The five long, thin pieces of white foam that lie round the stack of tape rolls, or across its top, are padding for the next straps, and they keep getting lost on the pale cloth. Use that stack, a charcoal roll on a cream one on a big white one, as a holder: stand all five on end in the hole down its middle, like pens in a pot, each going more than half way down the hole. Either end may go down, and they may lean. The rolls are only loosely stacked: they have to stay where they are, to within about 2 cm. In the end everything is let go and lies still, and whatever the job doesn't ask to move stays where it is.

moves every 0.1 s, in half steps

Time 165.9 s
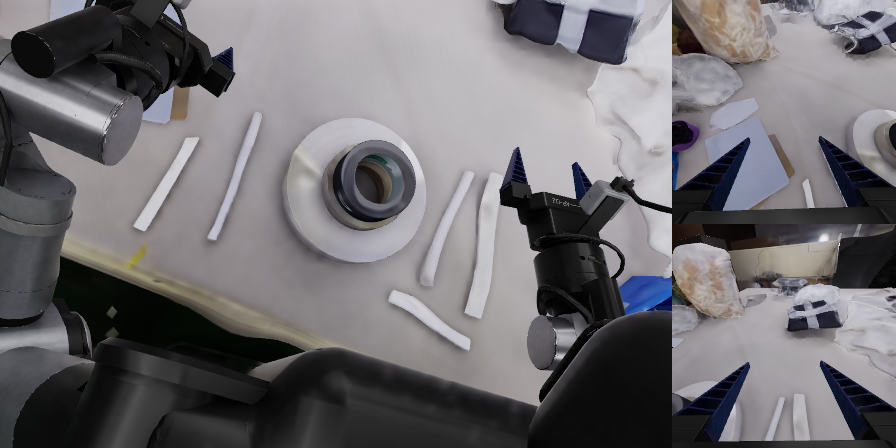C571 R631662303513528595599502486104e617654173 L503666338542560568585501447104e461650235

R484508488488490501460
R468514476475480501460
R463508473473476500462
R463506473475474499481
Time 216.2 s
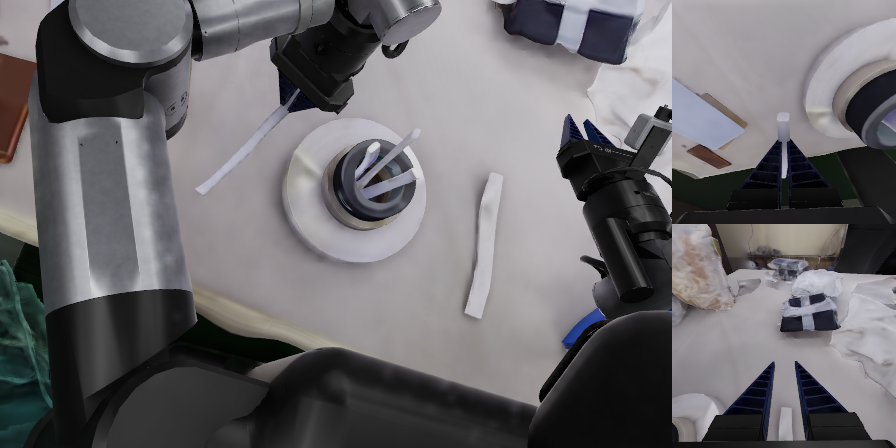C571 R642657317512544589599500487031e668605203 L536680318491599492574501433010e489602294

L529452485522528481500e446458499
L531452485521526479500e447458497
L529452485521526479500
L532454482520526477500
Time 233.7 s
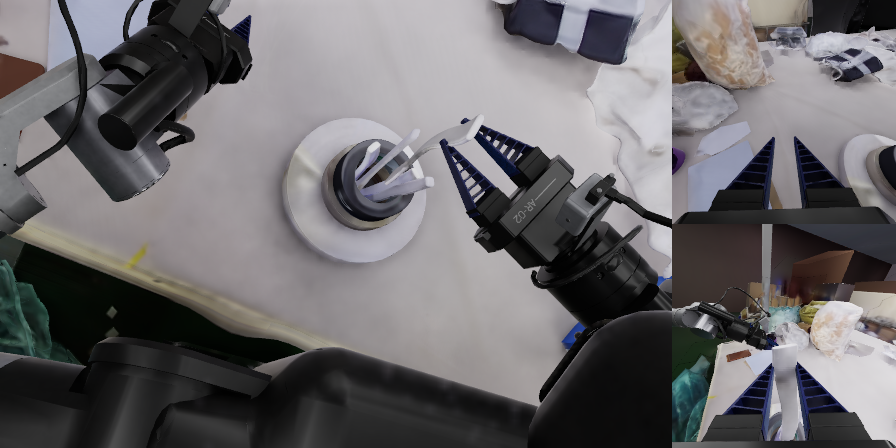C571 R566618293431508572571489570032e659627197 L516659342548543576584501446030e437624242

R490510495
R494506495
R497502497
hold
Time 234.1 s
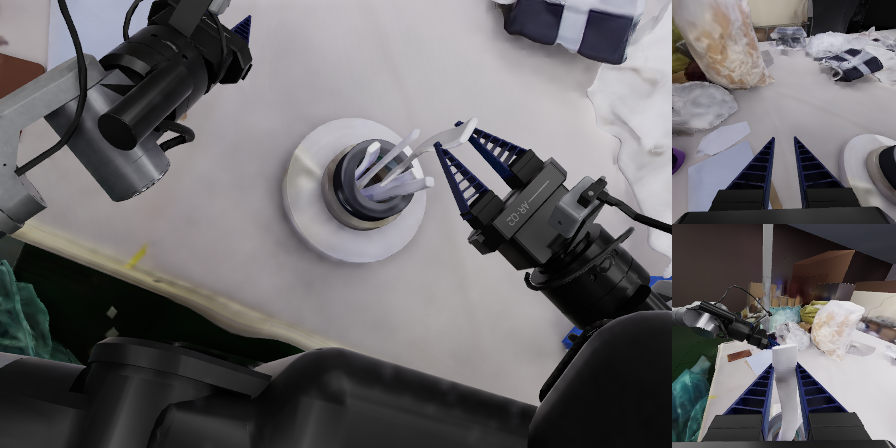C571 R565619292431508572571489570032e658629196 L516659342548543576584501446030e437624242

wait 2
R498514499
R498528499498504501500
R497548497
R497558497
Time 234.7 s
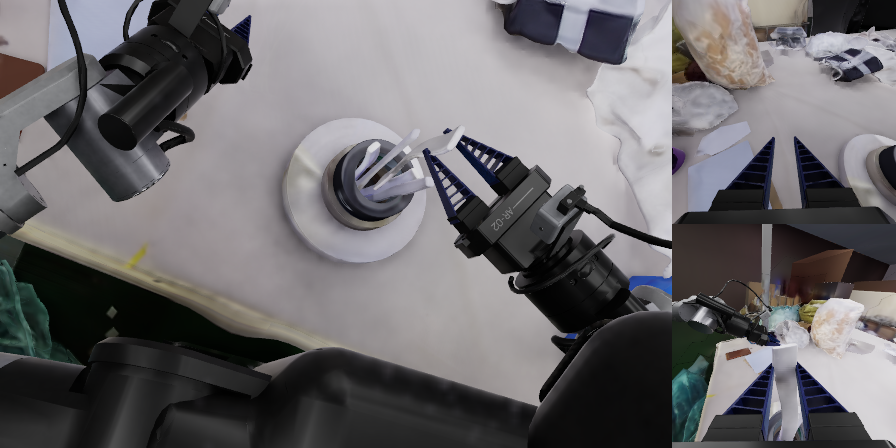C571 R564625292432508573572489569032e655632193 L516659342548543576584501446030e437624242

R495570497
R495574497
R498548499
R498540499
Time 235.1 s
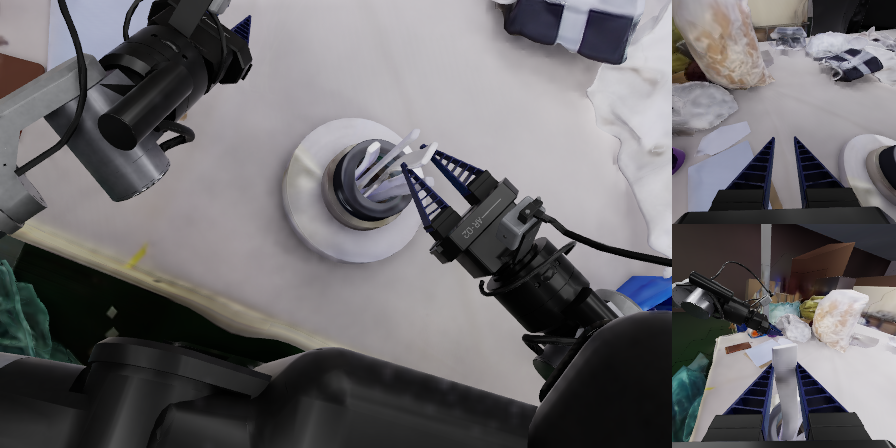C571 R563637291432508573572490569032e653635189 L516659342548543576584501446030e437624242

R493542498
R495550497
R498528499
R500522500
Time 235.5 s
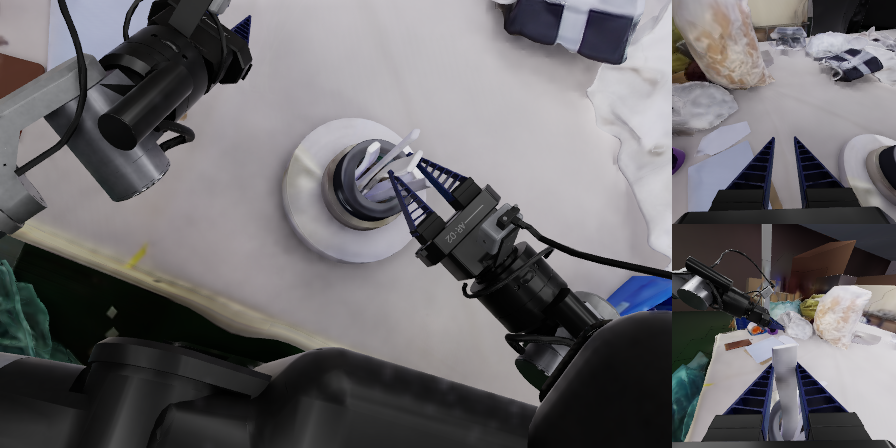C571 R562644291432509573572490569032e651637187 L516659342548543576584501446030e437624242

R502522499
R502526499
R502520501
R502518501
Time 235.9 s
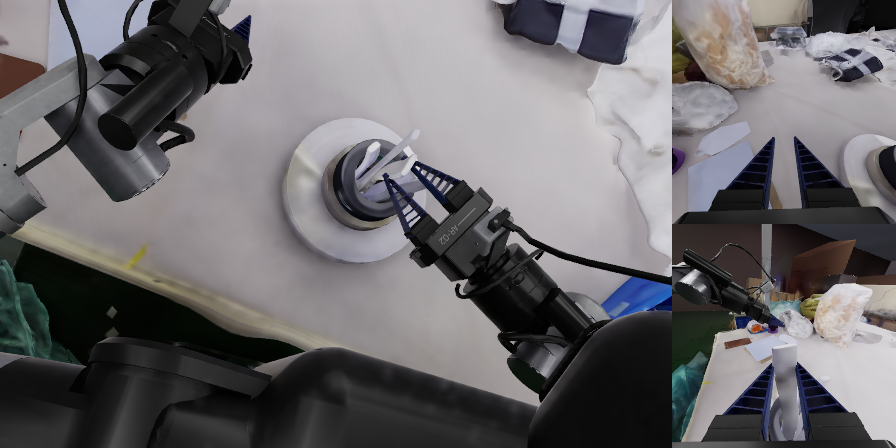C571 R562648291432508573572490569032e651637186 L516659342548543576584501446030e437624242

R502516499
R502516499
R502518501
R504514501
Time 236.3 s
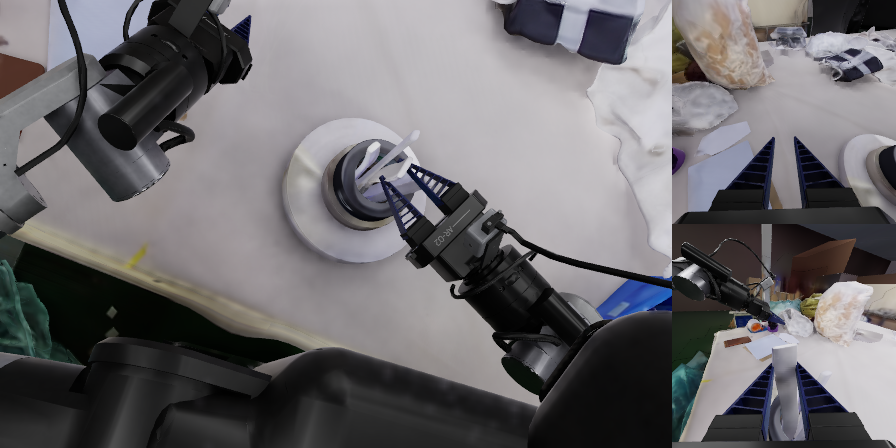C571 R562651291432508573572490569032e651637186 L516659342548543576584501446030e437624242

R502506499
hold
hold
hold
